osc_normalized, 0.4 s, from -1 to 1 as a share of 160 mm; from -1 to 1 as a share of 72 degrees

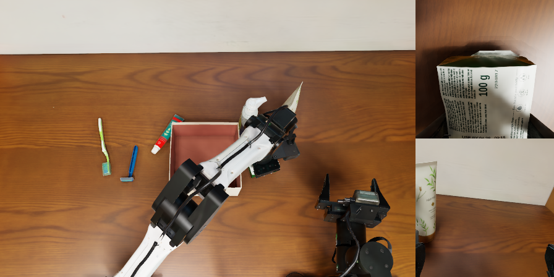R 240 -284 199, 97 -22 -5, -21 -96 21, 93. L 345 -125 22, 2 -17 -98, -97 -25 2, 52. Camera 70 50 857, 39 -2 -92, -3 -100 1

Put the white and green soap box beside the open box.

[0.000, 0.000, 0.000, 0.000, 0.000, 0.000, -1.00, -0.003, 0.002, 0.001, 0.000, 0.000, 0.000, 0.60]
